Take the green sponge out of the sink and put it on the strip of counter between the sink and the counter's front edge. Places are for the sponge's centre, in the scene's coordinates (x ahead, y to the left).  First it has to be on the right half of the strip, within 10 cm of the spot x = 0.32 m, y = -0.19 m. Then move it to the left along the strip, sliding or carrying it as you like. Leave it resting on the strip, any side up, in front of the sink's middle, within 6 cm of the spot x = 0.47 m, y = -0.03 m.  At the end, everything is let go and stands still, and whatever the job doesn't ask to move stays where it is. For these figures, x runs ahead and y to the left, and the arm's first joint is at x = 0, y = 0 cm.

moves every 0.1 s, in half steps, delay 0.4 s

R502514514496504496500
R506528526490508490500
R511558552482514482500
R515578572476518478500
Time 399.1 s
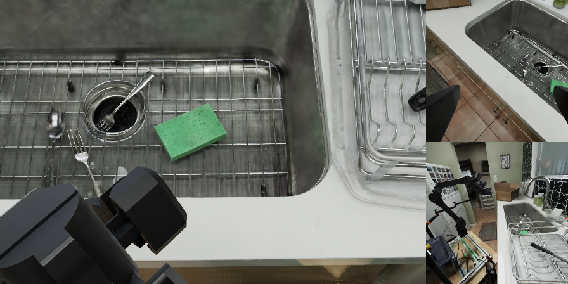C563 R464620286447566553571499571086

R521594586474522476500
R521596588474522476500
R521600588474520480500
R523600588474520482500
R525600588478520486500
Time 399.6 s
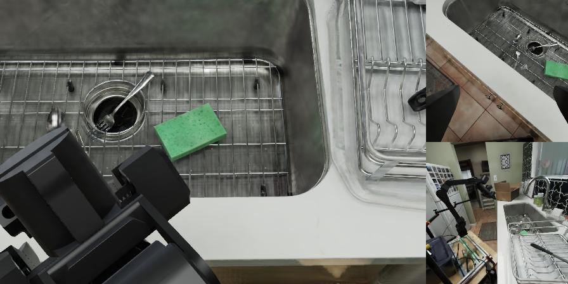C563 R466636299464581546578499562086

R525600588480518488500
R525600588482516492500
R527598590486516496500
R527604588488516498500
R527602590492516500500
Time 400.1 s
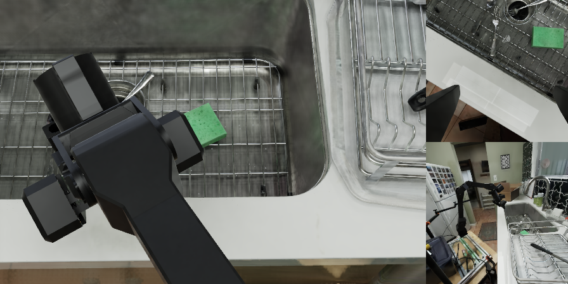C563 R472662321485594532587498549086

R527602588496514500500
R529602588498514502500
R527602588502512504500
R525602588506512504500
R523600582508510502500
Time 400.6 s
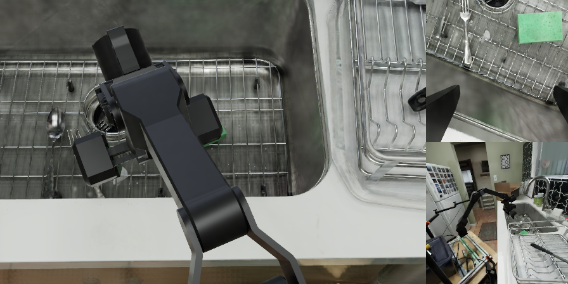C563 R479689342491597524593500537086

R521600574510510500500
R513578546508506500500
R508554524506502500500
R502522510
R500504506
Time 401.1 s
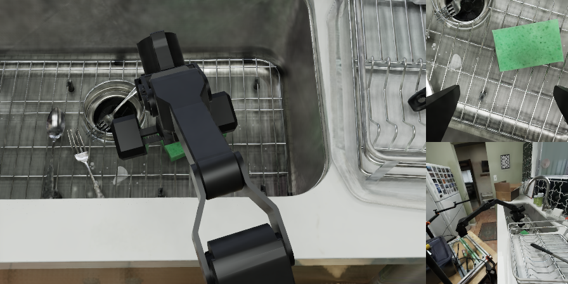C563 R484716362491595528596501528086

R504498504
R504498502
R502496502
hold
R500496504
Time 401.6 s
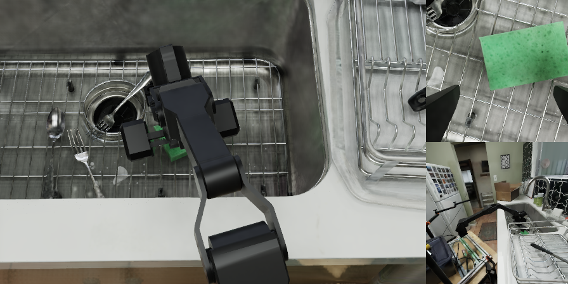C563 R485723364491595531596500527086

hold
hold
hold
hold
R490508500502500500460
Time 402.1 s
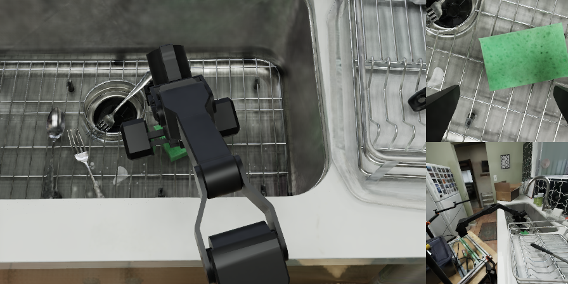C563 R485723364491595531596500527086

R478516500504496500460
R468524500506494502460
R462528497506492502460
R462530499508494502472
R462532497508494502485
R476538500504496502500
R494544502
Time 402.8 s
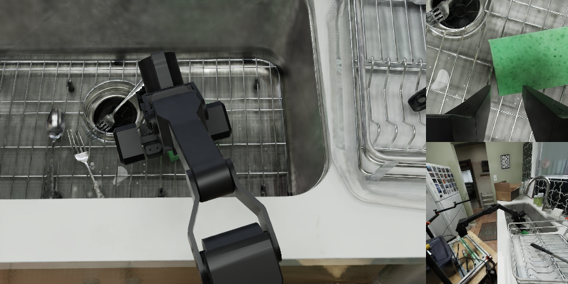C563 R480727364489593534595500530016

R502538504
R500530504
R512514496498502500500
R530508488496504498500
R544502485492508498500
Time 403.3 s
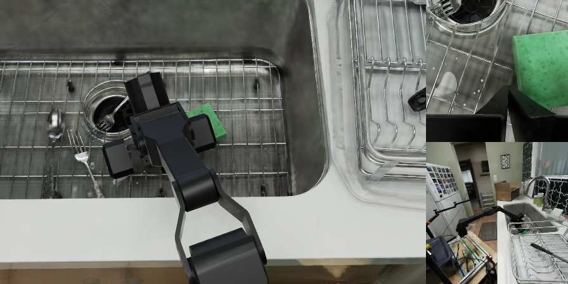C563 R476737364488592536594500533000

R550500487492508498500
R552500489492510498500
R552502489490508496500
R552502493490510496500
R552498499492510498500
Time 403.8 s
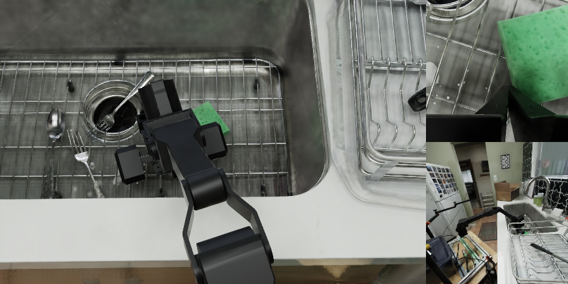C563 R483739361490594533596500529000

R548498501494510500500
R544498503494508498500
R520490502
R498480500
R488466500500498502500
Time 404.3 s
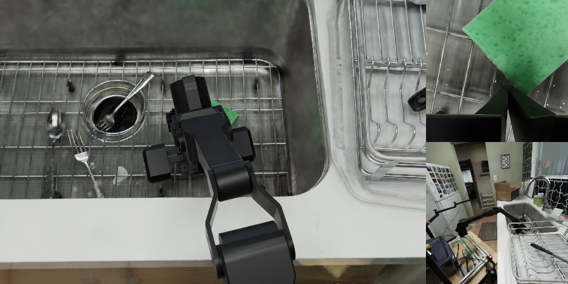C563 R496739360495596526598500521000

R494454500
R498456506504506500540
R498464512508512498540
R498476526518534496540
R497478538528550496540
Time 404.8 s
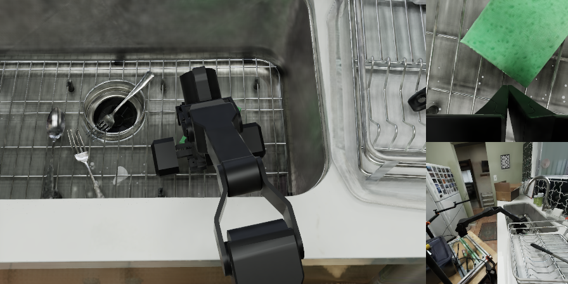C563 R497733360495597524598500520000

R495482542532556500538
R499482540534554505527
R500484532528542506506
R500490522522530506500
R498494510510514502500
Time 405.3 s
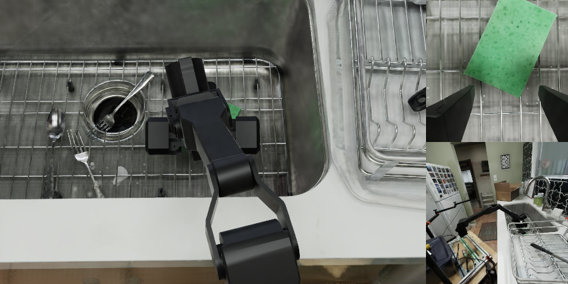C563 R496727367508591540599496489080

R498498502
hold
hold
hold
hold
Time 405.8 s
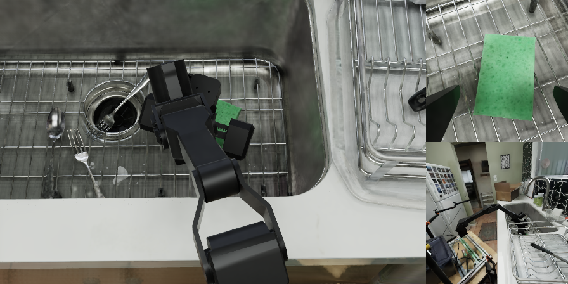C563 R497724372517584551594501467086

R500512506504504500500
R502526510506510498500
R504540514506516498500
R506548516506518498500
R504544512504510498500
R500542504
R502530500
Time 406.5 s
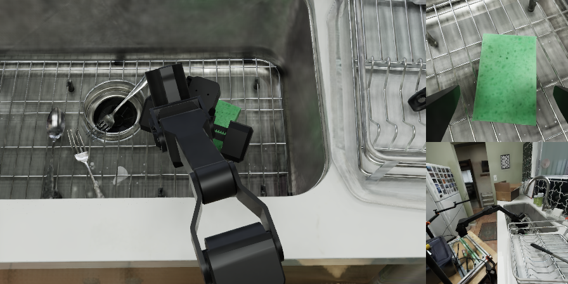C563 R497729374521582553592501462086

R502520500
R500512500500500500478
R500508502500500500478
R502504500500500500490
R504504498
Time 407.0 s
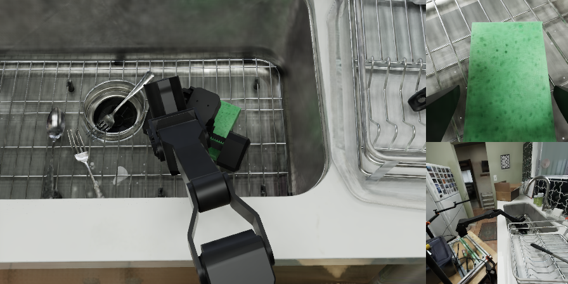C563 R498738375524581553590501457086

R502504496
hold
hold
hold
hold
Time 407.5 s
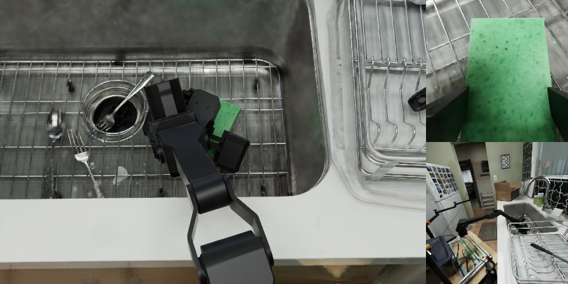C563 R497738375524581554590502457065

hold
R500488498500500500495
R502476498498500500495
R502448486492492502495
R502424476488484502491
R507404456482474504495
R509394440478466506491
R509392430480464508495
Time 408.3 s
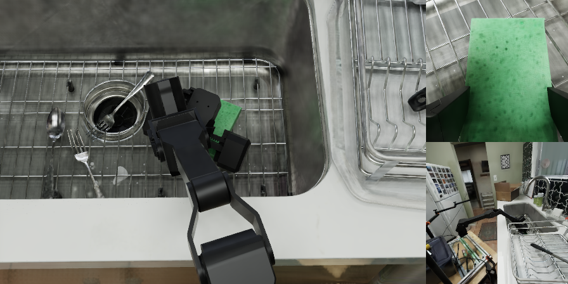C563 R498734373523583551591500459064

R509390428486464510495
R511392428494464512495
R509392428498464514506
R509396422504460514500
R507398418508460514500
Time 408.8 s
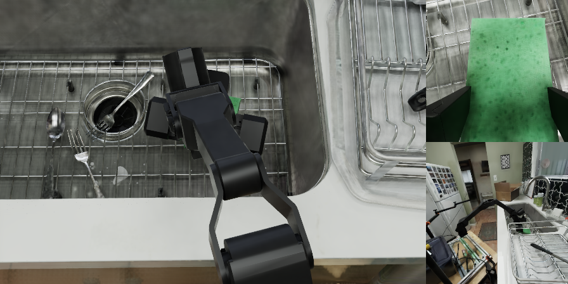C563 R500707360504591541599503484062

R507416406512452508500
R508432400514448502500
R510460390518444496500
R508474386520442494500
R508494390520446492500
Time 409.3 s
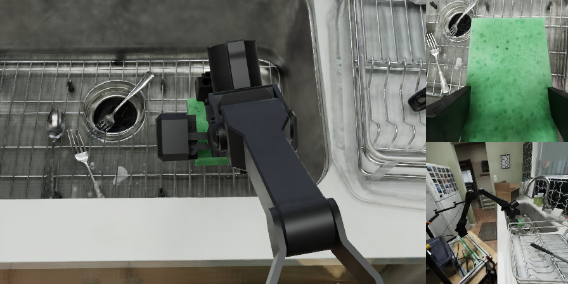C563 R502681340478588541597515518062

R508506394518450494500
R503516424512464496500
R499518454508478498500
R498510482506492500500
R500504494
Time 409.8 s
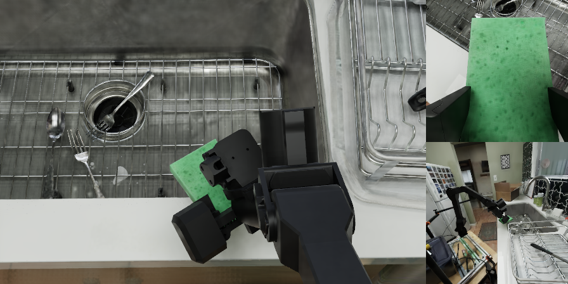C563 R504675313460583540577506563062

hold
hold
hold
R500508504
R498522508
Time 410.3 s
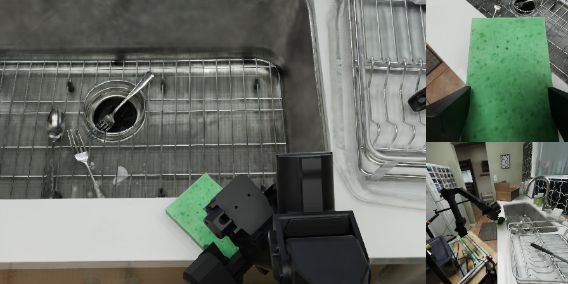C563 R504678307457581539571504571062

R500528508
R498528504
R500522504
R500516502
R500510502500500500524
R500506500500500500524
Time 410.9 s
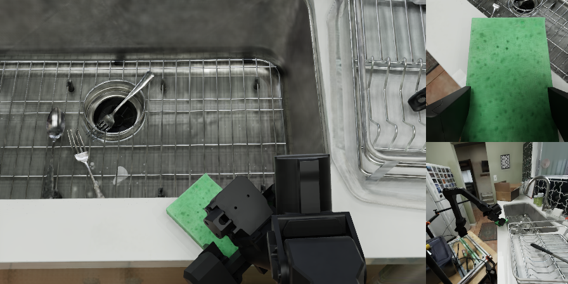C563 R504682308457581540571503571062

R500502500500500500514
hold
hold
hold
hold
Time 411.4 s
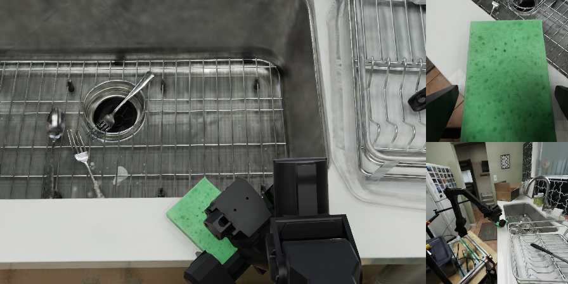C563 R504684309457581540571503571087

hold
R500502498486502482495
R500506496471506464495
R500504498478506472491
R502500500492504490491
R500498502500500500491
R500500500500498500491
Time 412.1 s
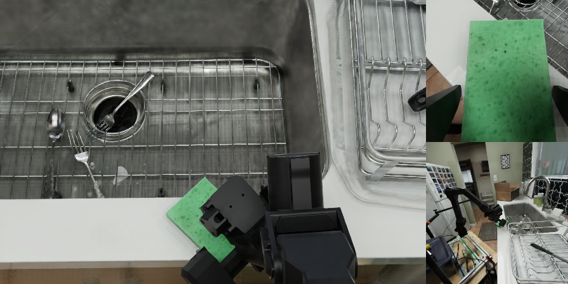C563 R504685308467589532572501570077

R492488502500494500495
R482478504500490500491
R452478507500476500491
R424480507500462500495
R396486508498450500491
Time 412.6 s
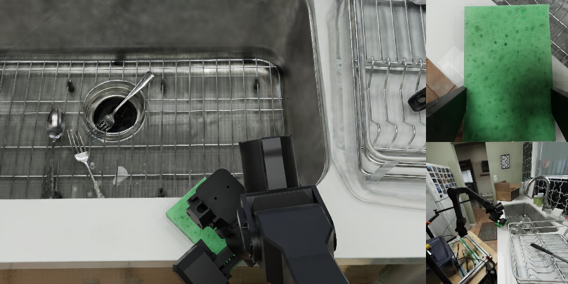C563 R504685308471591529572501569065

R380492508496444498495
R372496506500444498495
R372494506504444500495
R386500502504452502506
R398504502504458502500
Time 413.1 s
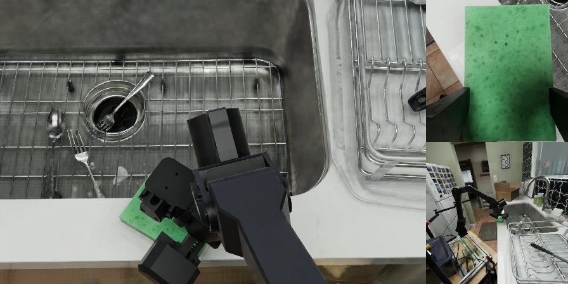C563 R484681310464592516545502589062

R424508501502470500500
R446512499500480500500
R470514500500488500500
R484514500500494500500
R494508500500498500524
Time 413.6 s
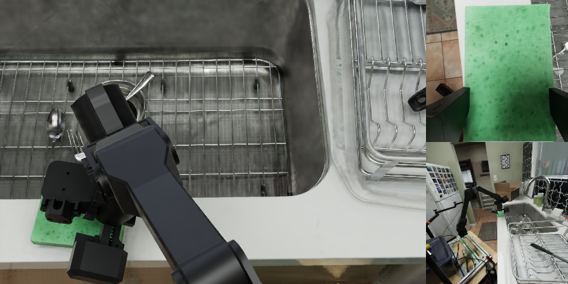C563 R457682311459591502507501600063

R498504502500500500524
R498500502502500500514
hold
hold
hold
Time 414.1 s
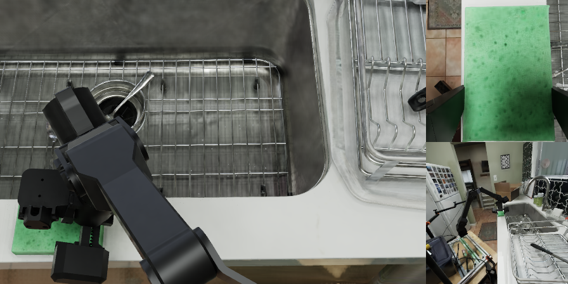C563 R453685311459591500502501600089

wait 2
R502478500
R504458496
R516418498
R530394498
R532408498
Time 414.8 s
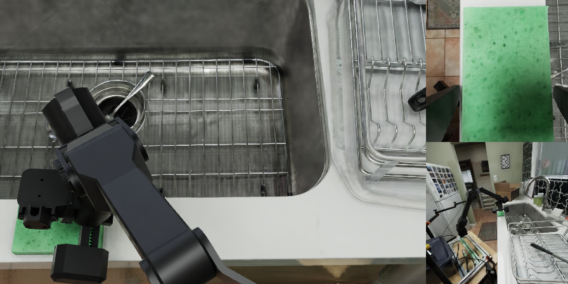C563 R453684311459591500502501600086

R528434496
R516470500
R506490500
hold
hold
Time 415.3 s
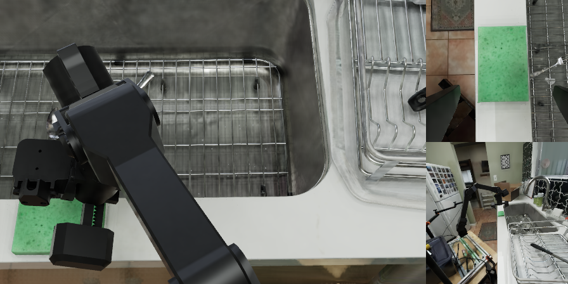C563 R459664311459591501502500600086

hold
hold
hold
hold
hold
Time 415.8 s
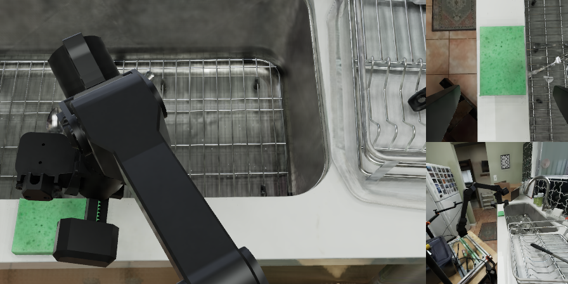C563 R460662311459591501502500600086

hold
hold
hold
hold
hold
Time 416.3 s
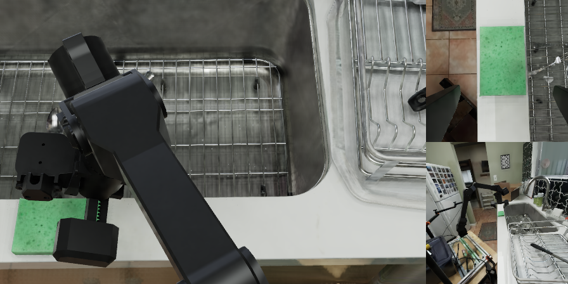C563 R460662311459591501502500600086

hold
hold
hold
hold
hold
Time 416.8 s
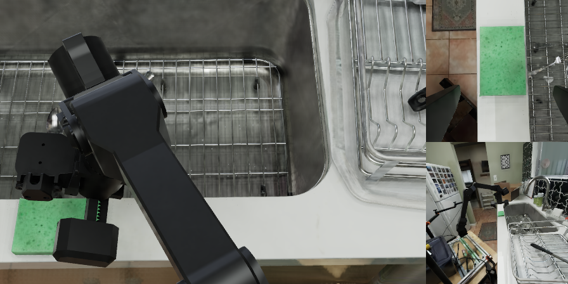C563 R460662311459591501502500600086

done
